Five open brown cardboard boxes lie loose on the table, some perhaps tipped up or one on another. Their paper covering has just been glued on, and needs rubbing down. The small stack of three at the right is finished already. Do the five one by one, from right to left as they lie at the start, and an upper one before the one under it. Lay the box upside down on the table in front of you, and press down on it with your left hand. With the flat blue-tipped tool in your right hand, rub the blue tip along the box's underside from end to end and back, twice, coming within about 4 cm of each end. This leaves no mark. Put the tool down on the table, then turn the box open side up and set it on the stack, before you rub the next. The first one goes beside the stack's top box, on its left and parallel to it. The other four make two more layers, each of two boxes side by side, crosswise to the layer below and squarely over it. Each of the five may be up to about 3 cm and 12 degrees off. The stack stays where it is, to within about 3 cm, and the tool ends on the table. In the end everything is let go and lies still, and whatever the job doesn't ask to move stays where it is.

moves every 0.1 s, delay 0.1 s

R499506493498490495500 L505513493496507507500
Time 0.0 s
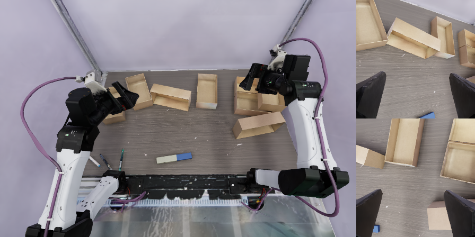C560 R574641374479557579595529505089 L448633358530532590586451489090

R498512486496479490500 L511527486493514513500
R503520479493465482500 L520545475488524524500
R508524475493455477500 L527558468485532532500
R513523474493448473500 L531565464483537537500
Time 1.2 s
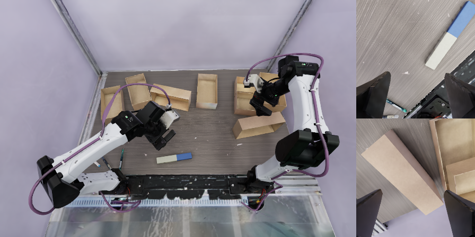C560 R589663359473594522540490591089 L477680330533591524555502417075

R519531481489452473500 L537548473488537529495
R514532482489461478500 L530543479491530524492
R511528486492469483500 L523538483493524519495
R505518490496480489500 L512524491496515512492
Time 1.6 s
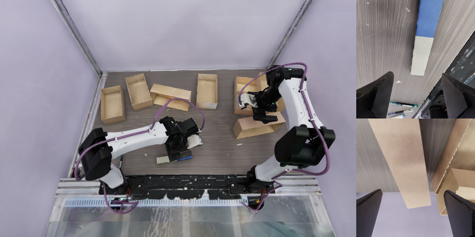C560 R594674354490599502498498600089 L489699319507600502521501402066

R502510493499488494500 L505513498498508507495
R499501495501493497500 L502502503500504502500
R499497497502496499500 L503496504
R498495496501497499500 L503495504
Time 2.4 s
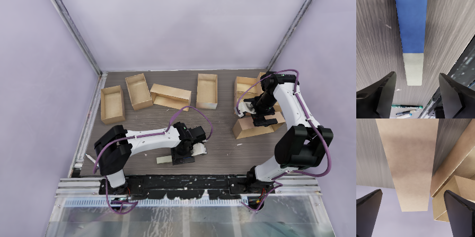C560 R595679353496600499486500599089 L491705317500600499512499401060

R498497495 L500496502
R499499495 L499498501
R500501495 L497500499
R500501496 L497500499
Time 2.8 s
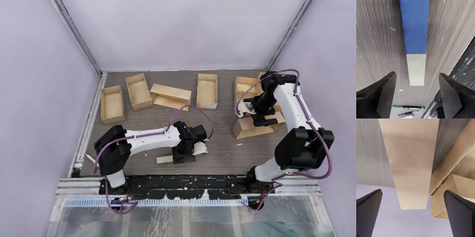C560 R594678353497600500484499599089 L492704318501600500510500401060

R500501497 L498500499
hold
hold
hold
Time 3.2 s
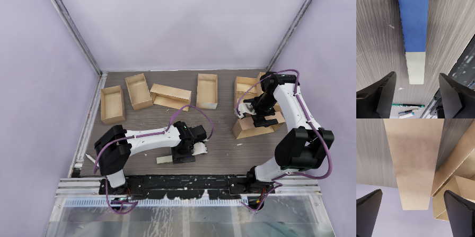C560 R594678352497600499484501599089 L492704317500600500510500401060

hold
R500507505502500500500 L503508503501500499500
R501513510504500500500 L505515505502501497500
R500527512505499500500 L503527506502501497500
R500535516506499500500 L500536506
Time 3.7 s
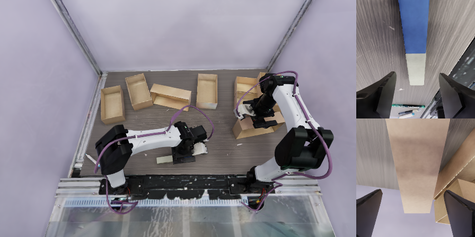C560 R594681351496600497484502599089 L492705318500600500510500401060

R500537514505499500500 L494537502500500500500
R500534513505499500500 L494532501499499501500
R500522513505499500500 L496519500
R500513510504500500500 L497511500
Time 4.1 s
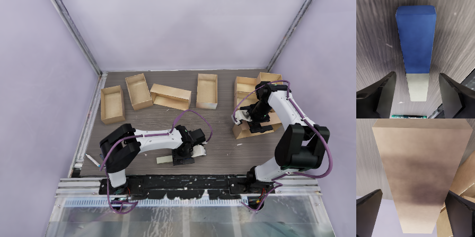C560 R594692350496600496483503599089 L492714318499600500510500400060

R500504510503500500500 L495506499500499500500
R500501507 L493504498
R500501503500500500460 L492504497499499502476
R499500501499500500460 L491504497499499502476
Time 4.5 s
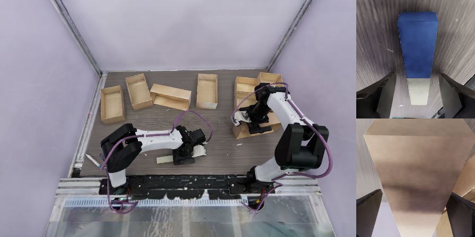C560 R594693351496600498483502599084 L492714319500600500510500400057

R499488494498500501460 L489498496499497503460
R499477487496501501460 L488491496498494503462
R493462483497504500460 L488482501498483503470
R488449482500507500460 L487473507499473503470
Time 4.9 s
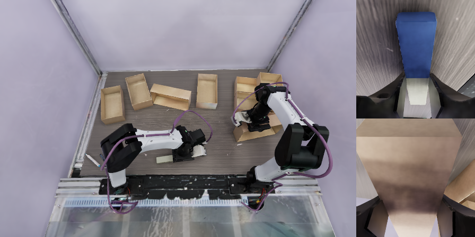C560 R594692348496600494483505598061 L491714318499600499511500401031

R473452487504509500490 L491473520500456501470
R462462488505511500490 L493479529501444500490
R449481493504512501490 L490487536501434500490
R442493500504513501490 L489494539500428501490
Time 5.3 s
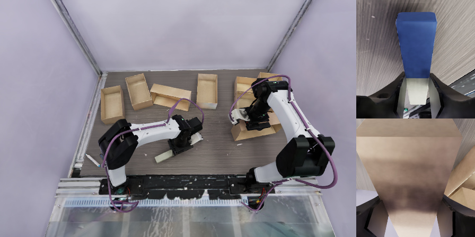C560 R585680345497600497485503599061 L489708326499600499548500412031

R438496503505513501490 L488500539499426501490
R436496504505513502490 L490501539499426501490
R435496506505514502490 L491500540500426501490
R435496506505514502490 L493498541500425501490
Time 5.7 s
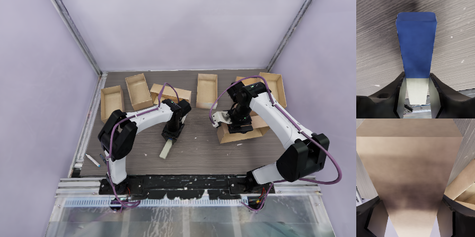C560 R566679342498600497488503599061 L485707341499600499593501463031

R434497504505514502490 L493499542500425501490
R434497502504513502490 L491499543500424501490
R436497500503513501490 L491500544500425500490
R437497498502512501490 L491499545501426500490
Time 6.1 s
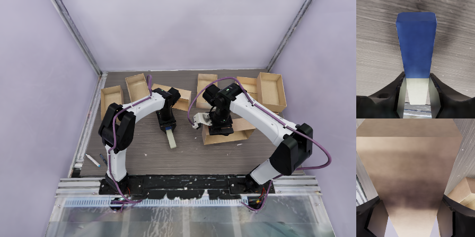C560 R546679340498600497492503600061 L483707356499600499595501532031

R437497496502512500490 L491500546501428499490
R438497494501511500490 L491500546500429499490
R436497496502510501490 L491503539500439499490
R435499497502509502490 L492505533499448499490
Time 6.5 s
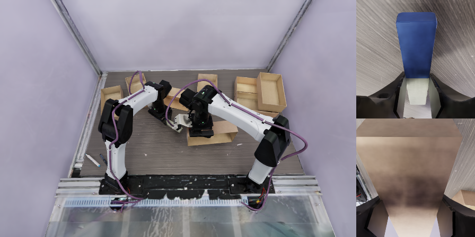C560 R526679338498600497496502600061 L480708370500600501554499584031

R438505499502508503490 L495506519499465500490
R441510500502507503490 L498506512499478500490
R455518501502506502490 L499503505499487500490
R465522502502505502490 L499501504500492499490
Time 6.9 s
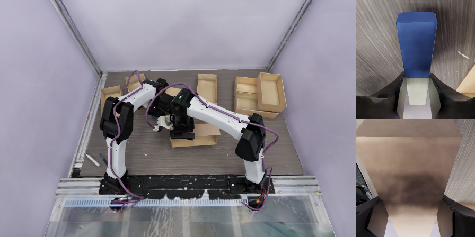C560 R507681337497600498498502600061 L478710376500600500525500597031

R480521503502504502490 L499499503500494499490
R487517505502503502490 L499499503500496499490
R491512506502503502490 L499499502500496499490
R493508505502503502490 L499499502500497499490
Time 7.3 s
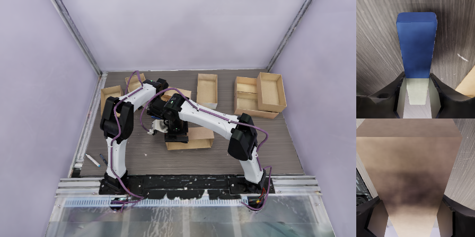C560 R503687336498600497499503600061 L478710377500600499522501598031

R492506505502503502490 L499499502500497499490
R493506505502503502490
R493505505502503502490
R493505505502502502490
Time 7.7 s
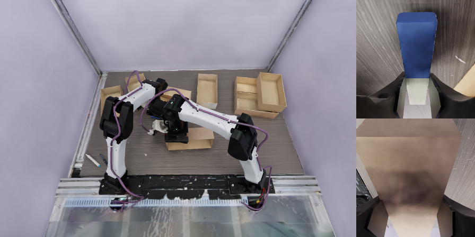C560 R503687336498600497500503600061 L478710377500600499519501598031

R494504505
R496504503
R498503502
R499502501
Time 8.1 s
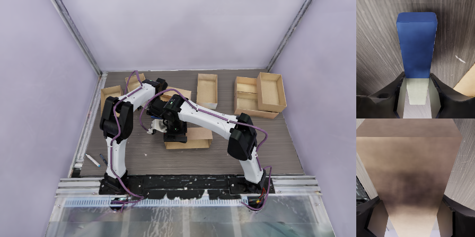C560 R502688337497600499501501600061 L478710377500600499519501598031

hold
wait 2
R498503502501500500490 L499503502502500501490
R496507503502501501490 L498507505503500502490
R496513504 L496512505503500503490
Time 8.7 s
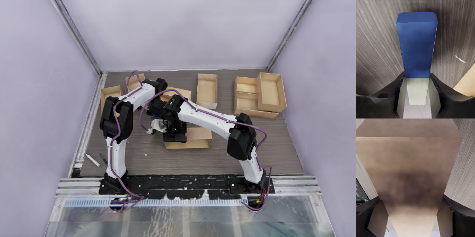C560 R501689337497600500502500600061 L478710378501600500519500598031

R496517503502501500490 L492517503502500504490
R496514502 L492518499501500504490
R496510502501500500490 L491519495499500504490
R497504500 L492515491497500504490
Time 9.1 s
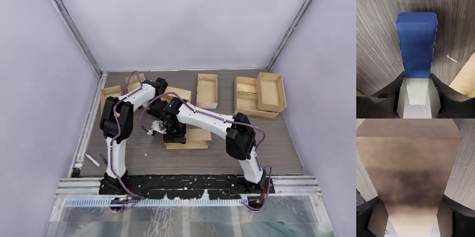C560 R501693338498600500503500600060 L478711380501600504519496598031

R498500498499499500490 L493511490496500503490
R500499497499499500530 L493505489496501503520
R502499497499498499530 L493501489496501503520
R513490495497497497529 L495491487501508500519
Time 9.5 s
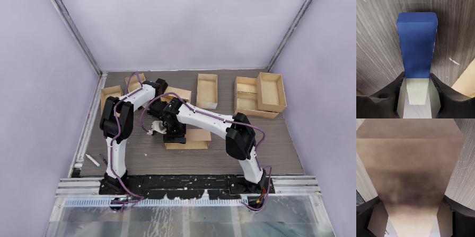C560 R501693338498600501503499600074 L478712379501600503519497598039

R524482493496496496500 L498481485505514496500
R531465493496497498500 L498471475517526490500
R536448493496497502500 L498461468527536484500
R544443493496501507500 L496461459537547479491
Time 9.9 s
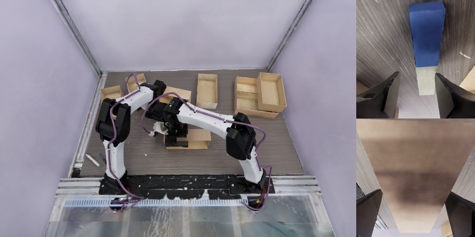C560 R505692337502600498501502600089 L477709373505600506530493595049

R549445491495503511500 L498464461545554476491
R556460491494507517500 L500474466549559475476
R559475492493509521500 L503480469551562476482
R555488494491514526484 L505483475551561476482
